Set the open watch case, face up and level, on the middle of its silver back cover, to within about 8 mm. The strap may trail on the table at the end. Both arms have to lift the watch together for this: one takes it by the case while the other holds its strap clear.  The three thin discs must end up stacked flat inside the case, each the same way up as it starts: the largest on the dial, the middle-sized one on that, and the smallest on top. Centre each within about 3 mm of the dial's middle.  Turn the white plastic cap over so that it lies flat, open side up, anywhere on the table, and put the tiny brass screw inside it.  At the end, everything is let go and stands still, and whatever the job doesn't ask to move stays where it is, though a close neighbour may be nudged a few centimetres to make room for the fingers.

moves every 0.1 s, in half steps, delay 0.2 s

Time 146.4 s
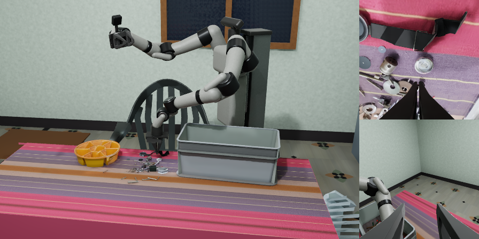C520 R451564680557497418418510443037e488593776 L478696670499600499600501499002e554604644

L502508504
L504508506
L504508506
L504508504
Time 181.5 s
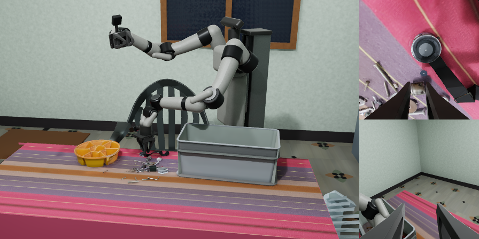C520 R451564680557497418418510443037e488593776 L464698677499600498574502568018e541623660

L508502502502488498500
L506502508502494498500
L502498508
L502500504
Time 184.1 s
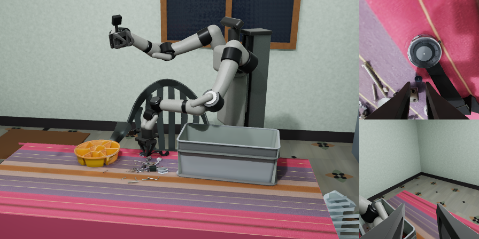C520 R451564680557497418418510443037e488593776 L466702678500600501566500575018e541627662

L496504494
L496502496
L496500496
L496502496
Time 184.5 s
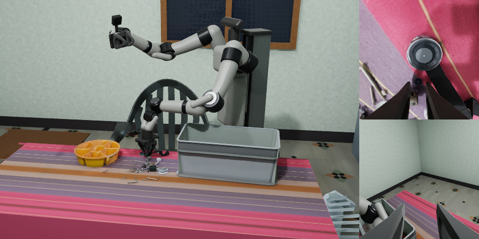C520 R451564680557497418418510443037e488593776 L466703678500600501566499575018e541628662

L498502496
hold
hold
hold
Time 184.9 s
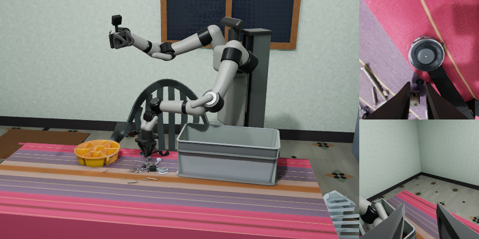C520 R451564680557497418418510443037e488593776 L465704677500600500566500575018e541628662

L498502500
L498506502
L498504504
L500506506
L498506504
L500506502
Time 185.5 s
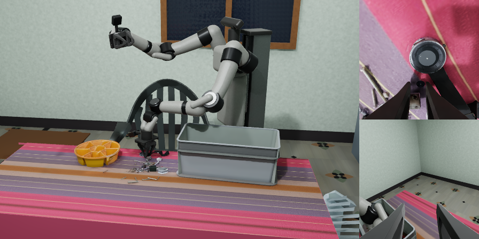C520 R451564680557497418418510443037e488593776 L465704677499600500566501575018e541629663

L500504502
L500504502
L500504502
hold
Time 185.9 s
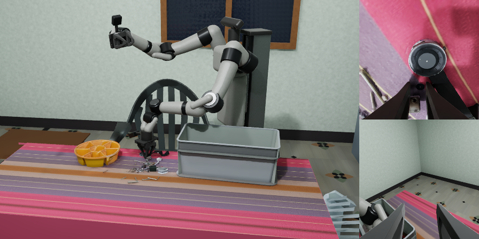C520 R451564680557497418418510443037e488593776 L465705678499600500566501575018e541629663

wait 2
L500502502500500500495
L500502502500500500495
L500502500500500500494
L504500500500500500495
L502500500500500500495
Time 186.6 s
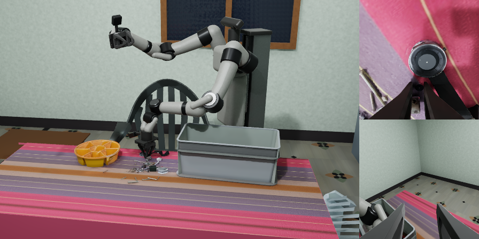C520 R451564680557497418418510443037e488593776 L465706678499600500566501575013e541629663

L502500500
hold
hold
hold
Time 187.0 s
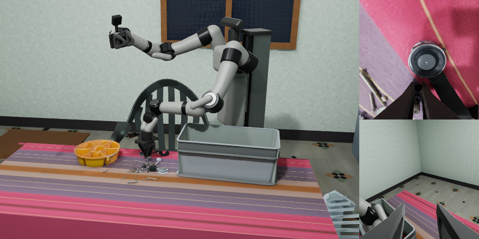C520 R451564680557497418418510443037e488593776 L465706678499600500566501575009e541629663

hold
L502498500
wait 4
L500486500
L500474502
L498468504
L500470502
L496482510
L496492516
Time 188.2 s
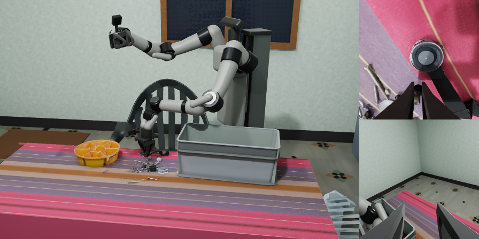C520 R451564680557497418418510443037e488593776 L464702678498600499566502576009e541628663

L493496520
L496498516
L496498514
L496498512
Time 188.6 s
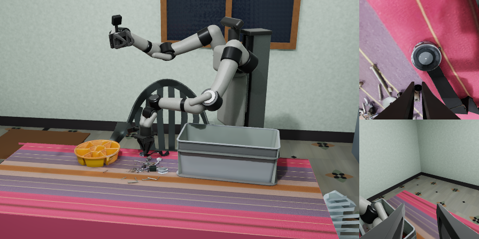C520 R451564680557497418418510443037e488593776 L463700679498600499566502575009e540627663

L496498514
L496498514
L496500512
L496498512
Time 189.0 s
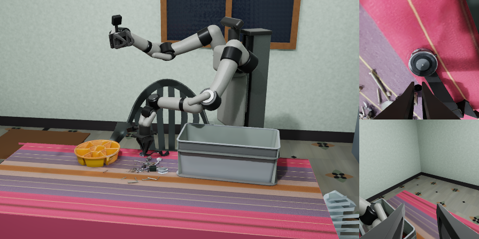C520 R451564680557497418418510443037e488593776 L462700681498600500566501575009e538627664

L496498512
L494498510
L494498508
L494496508
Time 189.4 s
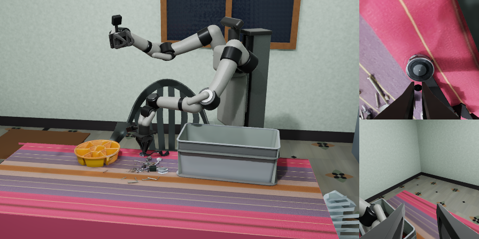C520 R451564680557497418418510443037e488593776 L461700683499600500566501576009e537627666

L494496510
L494498510
L496498510
L494496510
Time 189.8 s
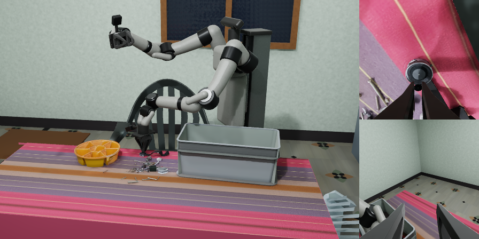C520 R451564680557497418418510443037e488593776 L460700684499600500566501576009e536627667

L496496508
L498498504
hold
hold
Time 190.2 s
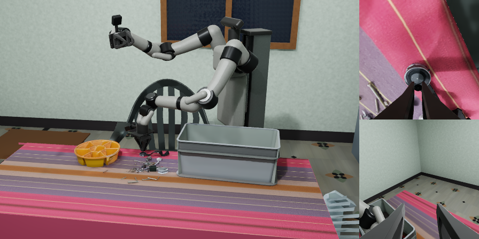C520 R451564680557497418418510443037e488593776 L460700686499600500566501575009e535626668

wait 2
L500502502
L500506502
L500510502
L500510502
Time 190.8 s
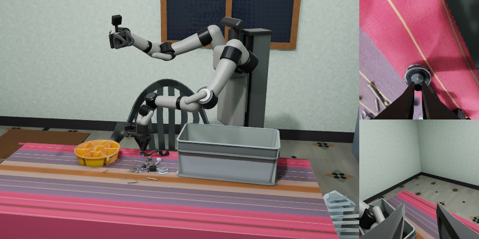C520 R451564680557497418418510443037e488593776 L459700686499600500566501575009e535626668

L498508502
L498510502
L498512502
L498508500
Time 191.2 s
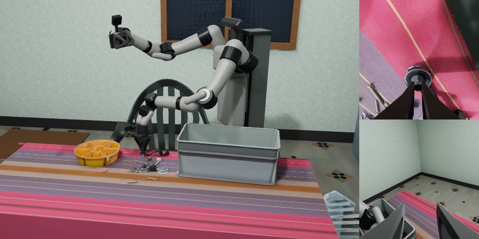C520 R451564680557497418418510443037e488593776 L459700686500600500566501575009e535627669

L498504500
L496502498
L496502498
L496500498
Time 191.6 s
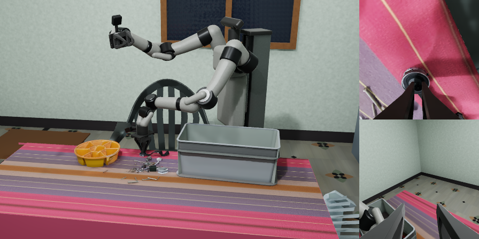C520 R451564680557497418418510443037e488593776 L460702686500600500566500575009e535627670

L496500498
hold
hold
hold
hold
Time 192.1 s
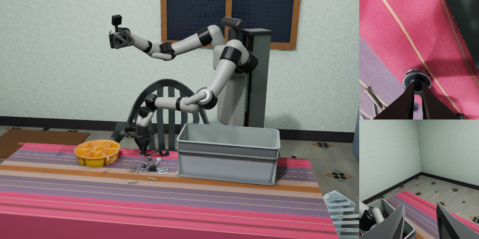C520 R451564680557497418418510443037e488593776 L459702686499600500566501575009e535627670

hold
L498498498
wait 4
L498498500500500500507
L500500500500500500507
L500500500500500500505
hold
hold
hold
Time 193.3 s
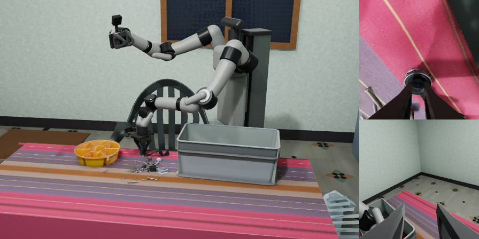C520 R451564680557497418418510443037e488593776 L459702686500600500566501575014e535627670

L500488502500500500510
L500476500500500500510
L502472498500500498505
L500464504
L506476500
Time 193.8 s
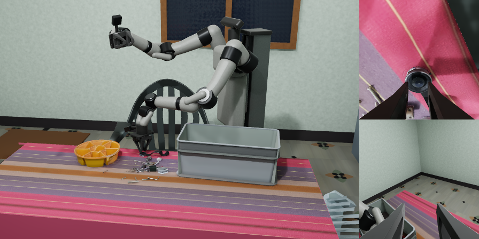C520 R451564680557497418418510443037e488593776 L458700686499600500566501575023e534626669

L508478502502500498516
L510476502502500498516
L508472502502500498509
L508474502
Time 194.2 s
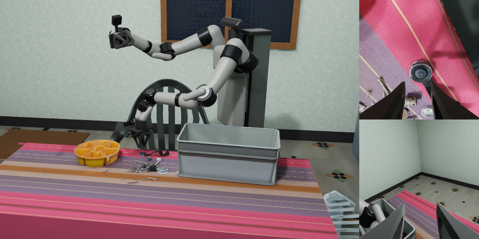C520 R451564680557497418418510443037e488593776 L458694686498600500566502575034e534623668

L508486502
L508498504
L510504504
L510504504
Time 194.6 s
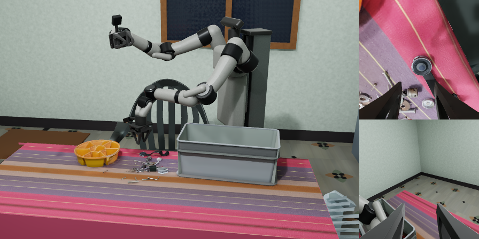C520 R451564680557497418418510443037e488593776 L457689686497600500566502575039e534620666

L510504504
L510504504
L506502502
hold
hold
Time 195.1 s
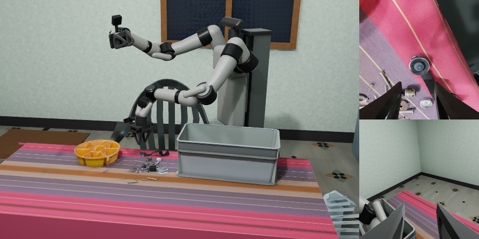C520 R451564680557497418418510443037e488593776 L458690686499600500566501575039e534620666

hold
hold
hold
hold
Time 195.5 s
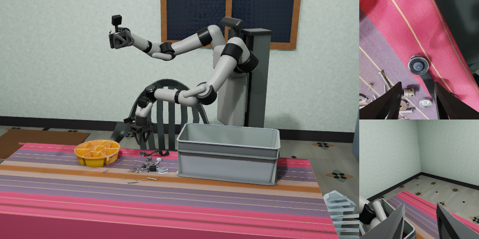C520 R451564680557497418418510443037e488593776 L459690686499600500566500575039e534620666

hold
hold
hold
hold
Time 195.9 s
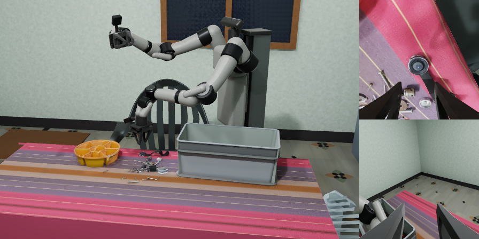C520 R451564680557497418418510443037e488593776 L459690686499600500566500575039e534620666

hold
hold
hold
hold
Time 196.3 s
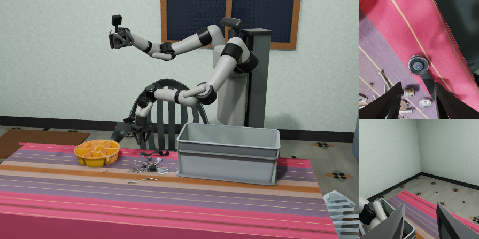C520 R451564680557497418418510443037e488593776 L459690686499600500566500575039e534620666

done
